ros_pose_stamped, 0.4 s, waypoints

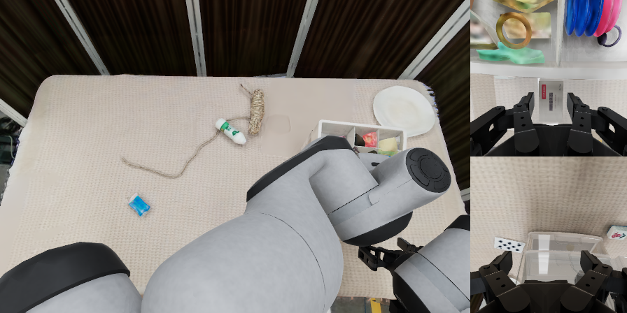R 329 -335 149, 54 6 -84, -10 99 0, 85. L 390 -245 151, 0 0 -100, -1 -100 0, 43. Camera 234 18 853, 37 2 -93, 9 -100 2
right_pose: {position: {x: 0.3286, y: -0.3347, z: 0.1488}, orientation: {x: -0.049, y: 0.958, z: 0.016, w: 0.282}}
right_gripper: {position: 0.0847}
left_pose: {position: {x: 0.3895, y: -0.2455, z: 0.1508}, orientation: {x: -1.000, y: 0.003, z: 0.002, w: 0.001}}
left_gripper: {position: 0.0430}

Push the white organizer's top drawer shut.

right_pose: {position: {x: 0.3278, y: -0.3358, z: 0.1499}, orientation: {x: -0.047, y: 0.958, z: 0.015, w: 0.284}}
right_gripper: {position: 0.0849}
left_pose: {position: {x: 0.3915, y: -0.2387, z: 0.2220}, orientation: {x: -1.000, y: 0.003, z: 0.002, w: 0.000}}
left_gripper: {position: 0.0428}
